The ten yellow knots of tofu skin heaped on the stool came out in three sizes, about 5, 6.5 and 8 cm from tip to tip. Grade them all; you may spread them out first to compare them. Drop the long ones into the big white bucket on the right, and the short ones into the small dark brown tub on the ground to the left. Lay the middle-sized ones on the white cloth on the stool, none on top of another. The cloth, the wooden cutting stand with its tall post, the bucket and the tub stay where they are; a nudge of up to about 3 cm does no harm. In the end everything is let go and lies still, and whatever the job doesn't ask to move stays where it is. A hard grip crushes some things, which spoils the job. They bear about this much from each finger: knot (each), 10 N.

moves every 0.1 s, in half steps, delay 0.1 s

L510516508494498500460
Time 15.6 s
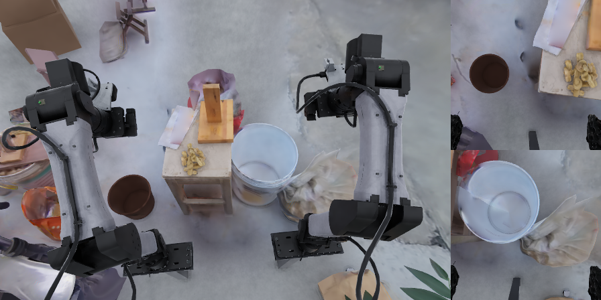C559 R563635361497589546600499509094 L426633349496587548600500509094

L521534517486496499460
L548576538478492497468
L563612555472488497488
L571638567470484497494
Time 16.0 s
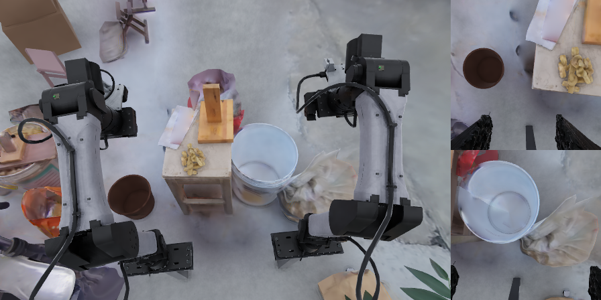C559 R563635361497589546600499509094 L433640351498591541600499508047

L570642575472478499500
L564640577474474499500
L562642575474474499500
L551632564476476499500
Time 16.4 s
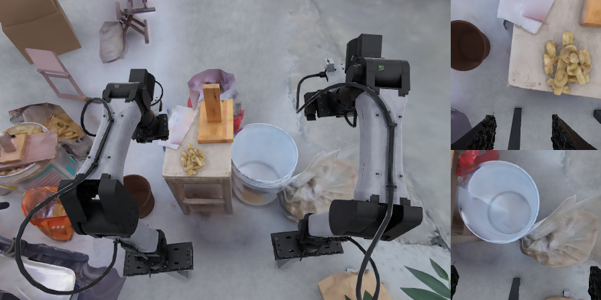C559 R563635361497589546600499509094 L446665361498598520599499512044

L542624552476478497500
L530602535478480497500
L523586525478484497500
L519556517484488495500
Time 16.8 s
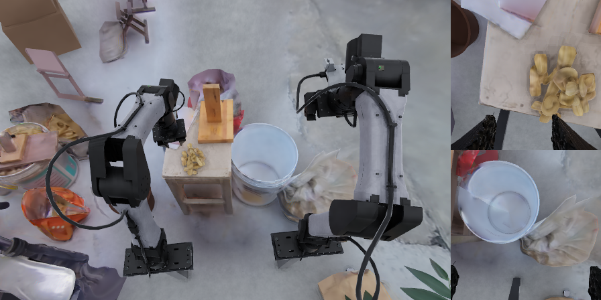C559 R563635361497589546600499509094 L452686368498600505598501521044

L517532513490492494500
L514508509496494496500
L512498507498496496500
L512496505
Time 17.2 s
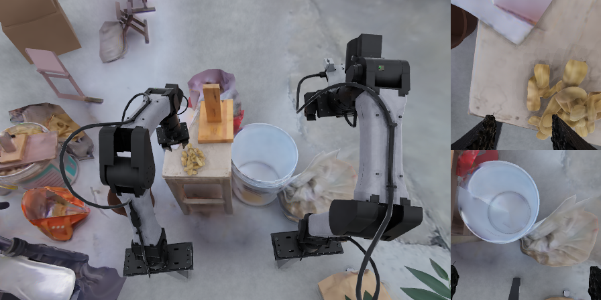C559 R563635361497589546600499509094 L453692370497600500597503525044

L512498503
L512500501
L512498501
L510500498
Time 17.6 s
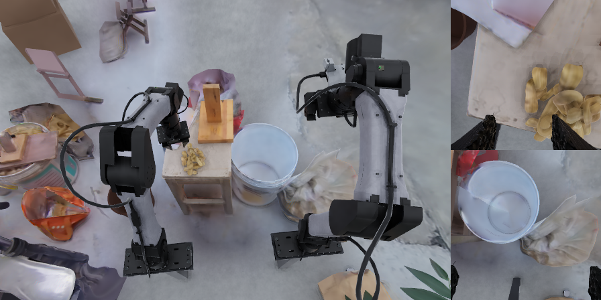C559 R563635361497589546600499509094 L453692371497600500597502526044

L508500494
L504500490
L502500490
L500500492
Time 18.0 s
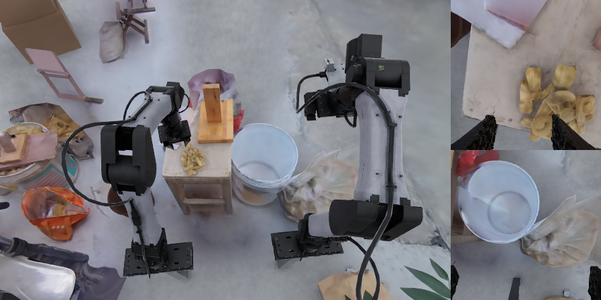C559 R563635361497589546600499509094 L454692371499600500597501526044

L500500494
hold
hold
hold
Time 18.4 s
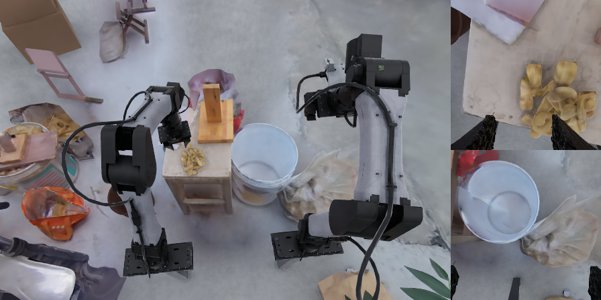C559 R563635361497589546600499509094 L454692371499600498597501526044

hold
L500506500502498498489
L500512500502496496489
L500512500502496496494
L500518500502496496500
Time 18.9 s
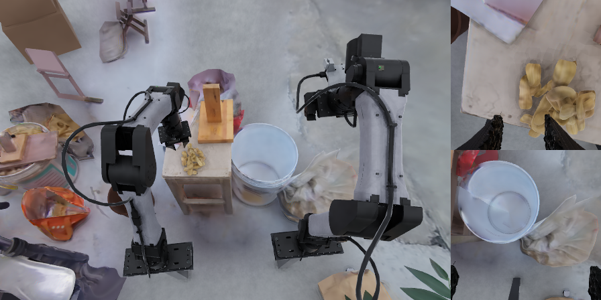C559 R563635361497589546600499509094 L455692370500600498597501526033

L500520502504494494500
L500522502504494494500
L500524504506492494500
L498524508508490492500
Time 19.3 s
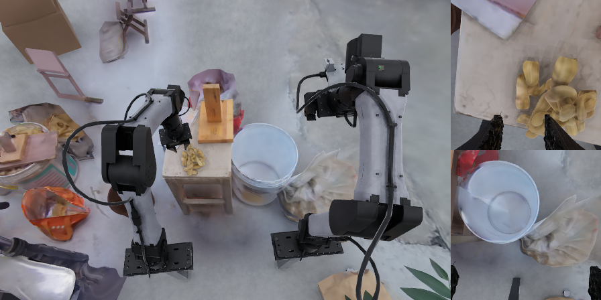C559 R563635361497589546600499509094 L456694369502600497596499527033

L496522508508490492500
L496520510510490492500
L495518512510488492500
L494516510510490492500
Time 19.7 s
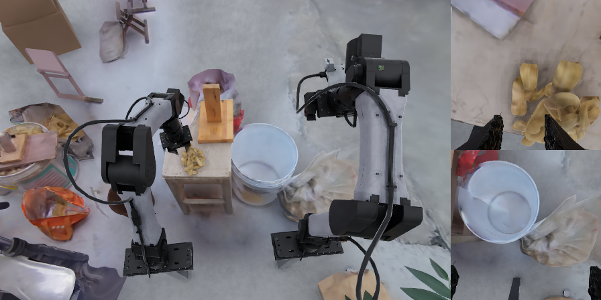C559 R563635361497589546600499509094 L456698369505600497595496531033

L495516512510490492500
L495516512510490494500
L494514510510490494500
L494516510510492494500
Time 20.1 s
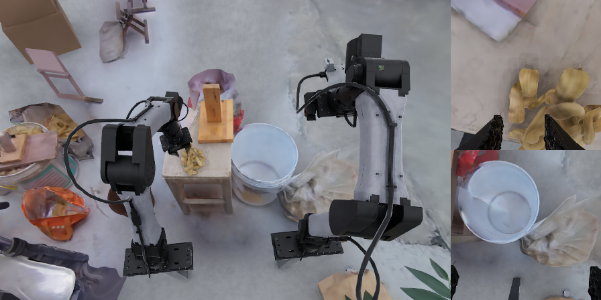C559 R563635361497589546600499509094 L456701369508600499594493534033

L494518510510492496500
L493514512510494496500
L495514512508496496500
L492514510508496498500
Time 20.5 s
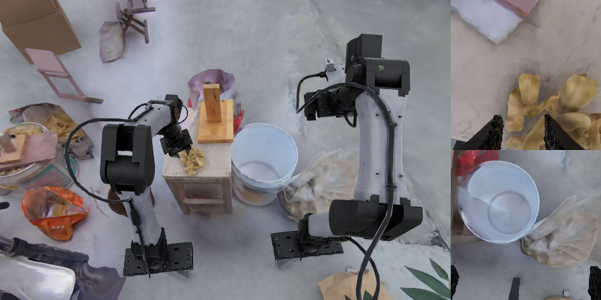C559 R563635361497589546600499509094 L457703369509600500593491536033

L492516508506496498500
L492520504504496498500
L492518506506496498500
L492522506
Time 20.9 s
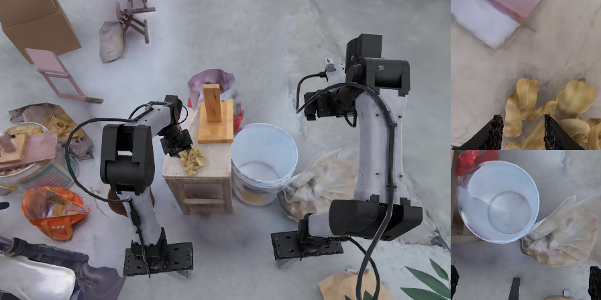C559 R563635361497589546600499509094 L457704370510599501593490536033

L492522504
L492522506
L492522506
L490524504
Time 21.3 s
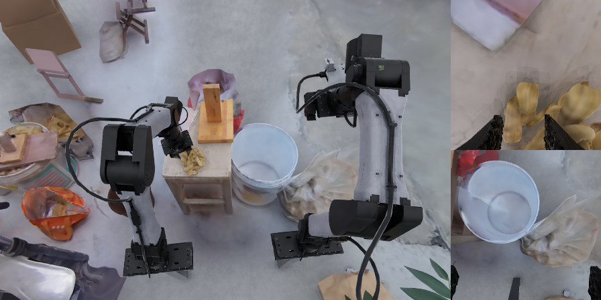C559 R563635361497589546600499509094 L457705370510599502593490536033

L490524504
L492524504
L492520504
L492518504
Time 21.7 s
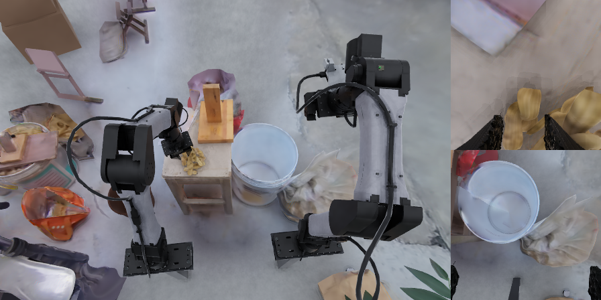C559 R563635361497589546600499509094 L457707370510599502593490536033

L492516502
L492516502
L492516502
L492514502
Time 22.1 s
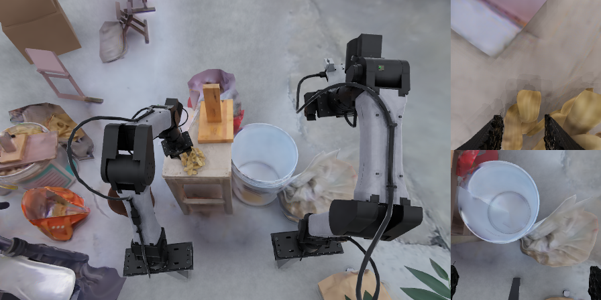C559 R563635361497589546600499509094 L457707370510599503593489536033

L492512502
L496508500
L500506498
hold
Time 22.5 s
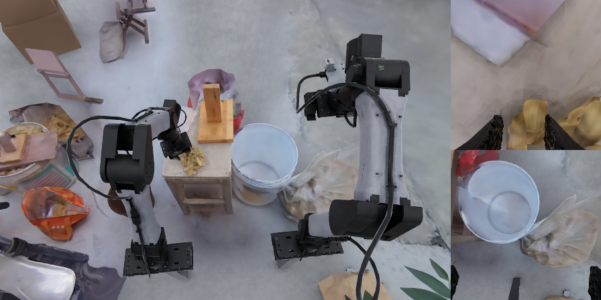C559 R563635361497589546600499509094 L455708370511599504592489537033

hold
hold
hold
L500500498498502500480
L500500498498500500480
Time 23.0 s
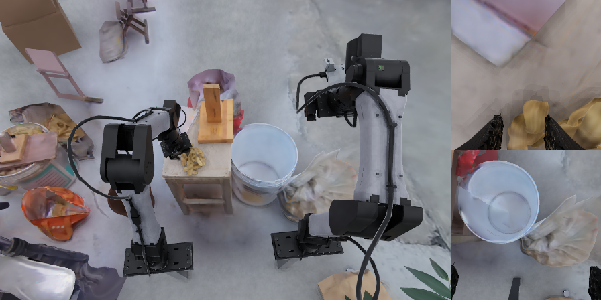C559 R563635361497589546600499509094 L455709370511599504592489537028

L500500498498500500490
hold
hold
hold
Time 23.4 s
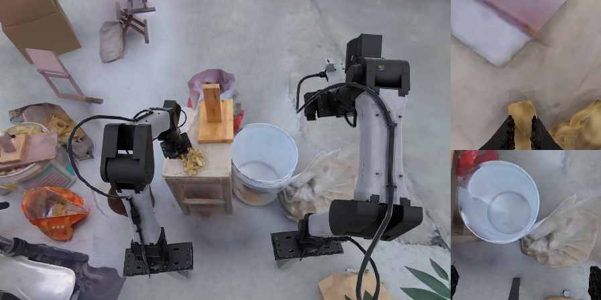C559 R563635361497589546600499509094 L455709370511599504592489538014

L500476500
L500456500
L500410504500498502500
L501370512502494502500
L506346536502474506500
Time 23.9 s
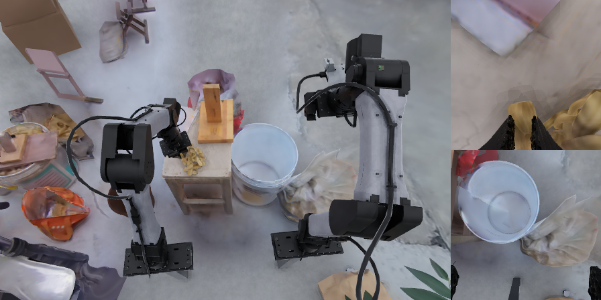C559 R563635361497589546600499509094 L455705370510599500592490538014

L510340552502454510500
L515384561495436514500
L515444559485424517500
L504502534473422517500
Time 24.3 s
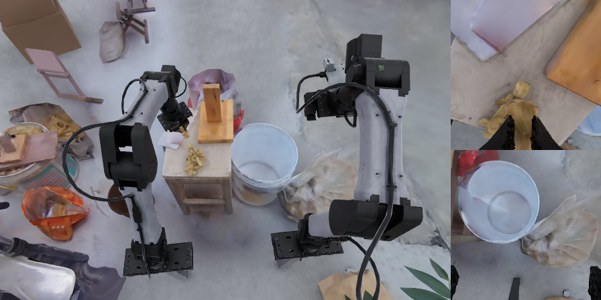C559 R563635361497589546600499509094 L459681384510599509582487555014

L493516512473424517500
L486500495483446517500
L484484491493466514500
L486480491499484512500
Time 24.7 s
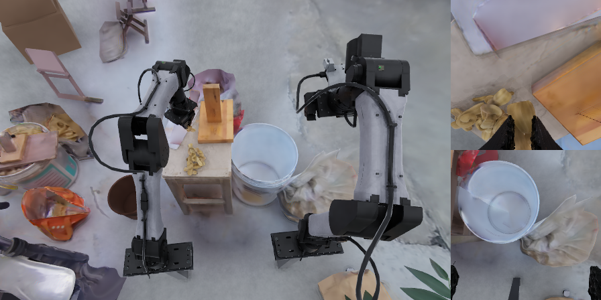C559 R563635361497589546600499509094 L461685388505600498560499580014

L488484497500492510500
L488486501502496510500
L488486503504498510500
L490488502504500508500
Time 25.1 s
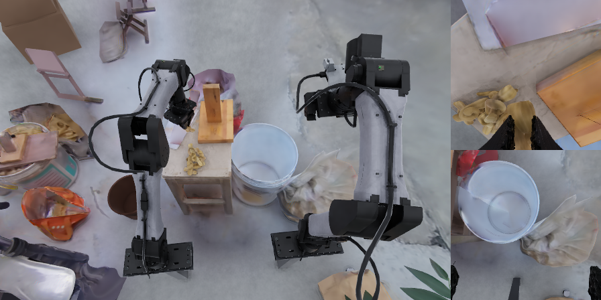C559 R563635361497589546600499509094 L460684387503600497557501582014

L494490502502500506500
L496490500
L498492502
hold
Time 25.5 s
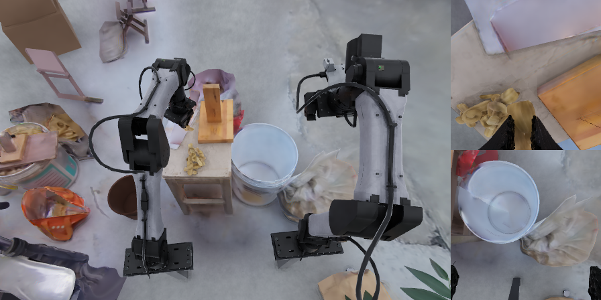C559 R563635361497589546600499509094 L459683388500600498557502582014

hold
hold
L484500509510500498500
L469500515520500499500
L438508549532502499500
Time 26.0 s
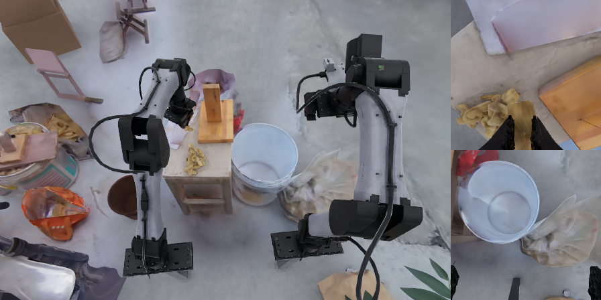C559 R563635361497589546600499509094 L459684387499600497557502582014

L412502588548502498500
L416514634558502497500
L437534653560504497500
L479554651550508500500
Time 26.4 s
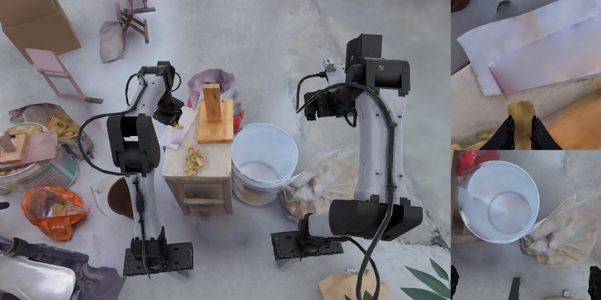C559 R563635361497589546600499509094 L447687396500599512554490584014

L509584644538510498500
L517598615524508499500
L520584593520508499500
L517548565518506499500
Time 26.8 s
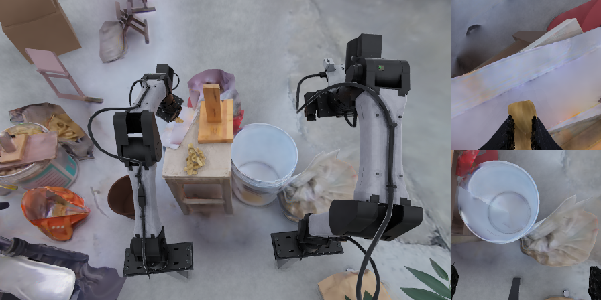C559 R563635361497589546600499509094 L446701411500597524555480581014

L510524554520506499500
L506510542518504499500
L502508536514504499500
L501512526510504500514
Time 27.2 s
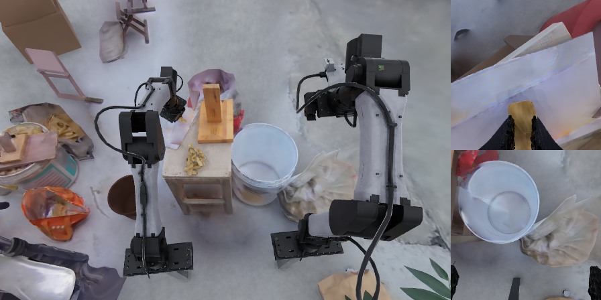C559 R563635361497589546600499509094 L447704416501596528555476580014

L503512522508504500514
L501514522508504500508
L501514522508504500500
L501514520506504500500
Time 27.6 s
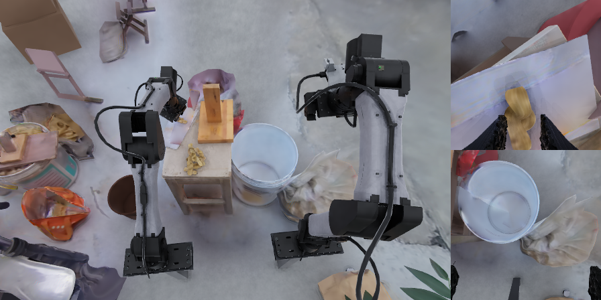C559 R563635361497589546600499509094 L447704417501596530556475579027

L503512512
L502506506
L500498506
L500496502
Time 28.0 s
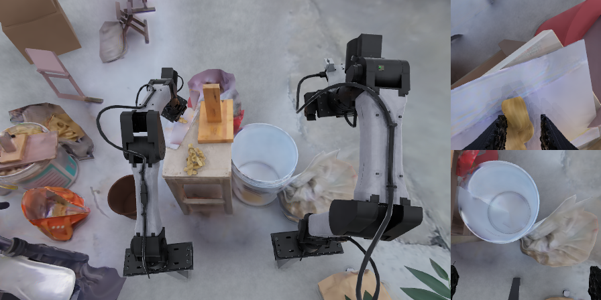C559 R563635361497589546600499509094 L447706419501595531557474578028

L500498500
hold
L502488500
L502478500
L502450498
L502428492
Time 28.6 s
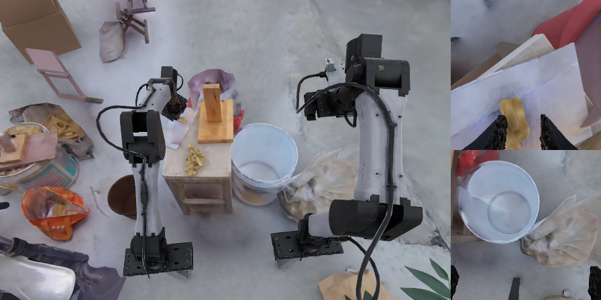C559 R563635361497589546600499509094 L447704420501594533557472577028

L503398472492494498515
L506376452488488499515
L515386399480476499508
L525400355476468497500
